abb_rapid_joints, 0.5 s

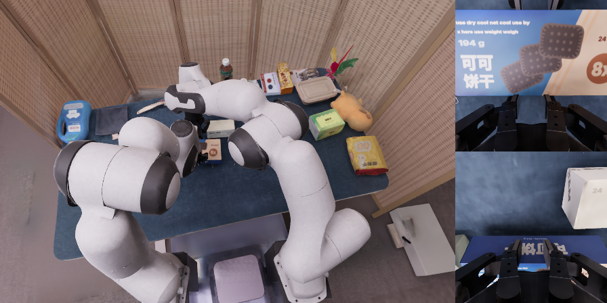R joints 24 46 5 -83 11 111 -16, 537 101 68, -38 6 -92, -10 -99 -2, 30. L joints -39 10 19 -153 -2 169 -58, 416 117 60, 11 1 -99, -8 -100 -2, 30. Camera -83 4 1101, 46 -3 -89, -10 -99 -2
T_ROB_R: MoveAbsJ [24.0,46.1,5.4,-83.2,10.6,110.6,-16.4], vmax, fine, tool0;
T_ROB_R: g_MoveTo 30.2;
T_ROB_L: MoveAbsJ [-38.6,9.9,18.5,-153.5,-2.4,168.6,-57.9], vmax, fine, tool0;
T_ROB_L: g_MoveTo 29.5;

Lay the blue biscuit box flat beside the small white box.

T_ROB_R: MoveAbsJ [24.9,52.5,4.6,-74.3,8.1,107.5,-16.7], vmax, fine, tool0;
T_ROB_R: g_MoveTo 29.9;
T_ROB_L: MoveAbsJ [-38.6,11.7,19.1,-152.8,-2.4,175.5,-59.4], vmax, fine, tool0;
T_ROB_L: g_MoveTo 29.7;
